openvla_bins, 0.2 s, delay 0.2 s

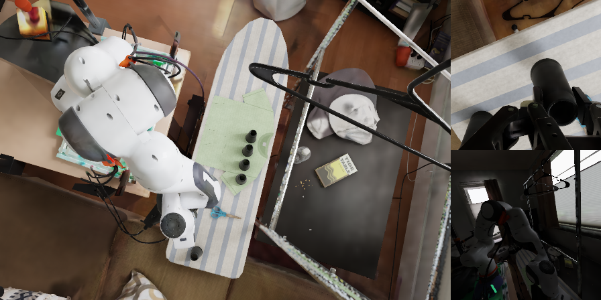R -140 253 1149, 0 15 99, 62 -78 12, 32. Camera 1425, 0 -16 -99

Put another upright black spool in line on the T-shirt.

137 108 131 128 128 128 0
